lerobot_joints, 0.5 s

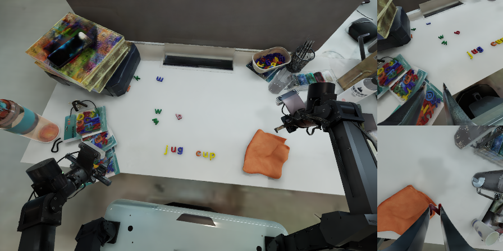R joints -3 109 99 -60 3 -33, 438 -339 128, 32 -9 -94, 45 -86 23, 20. L joints 28 49 36 -37 33 44, 250 316 131, 70 -27 -66, -44 -89 -11, 32. Camera 157 11 739, 36 4 -93, 8 -100 -1
{"right_j1.pos": -2.9, "right_j2.pos": 108.8, "right_j3.pos": 99.2, "right_j4.pos": -59.9, "right_j5.pos": 3.3, "right_j6.pos": -33.3, "right_grip.pos": 23, "left_j1.pos": 27.8, "left_j2.pos": 49.1, "left_j3.pos": 35.7, "left_j4.pos": -37.1, "left_j5.pos": 33.2, "left_j6.pos": 43.8, "left_grip.pos": 36}

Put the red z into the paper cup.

{"right_j1.pos": -23.6, "right_j2.pos": 116.4, "right_j3.pos": 111.6, "right_j4.pos": -70.0, "right_j5.pos": -1.1, "right_j6.pos": -64.5, "right_grip.pos": 0, "left_j1.pos": 27.8, "left_j2.pos": 49.1, "left_j3.pos": 35.7, "left_j4.pos": -37.1, "left_j5.pos": 33.2, "left_j6.pos": 43.8, "left_grip.pos": 36}
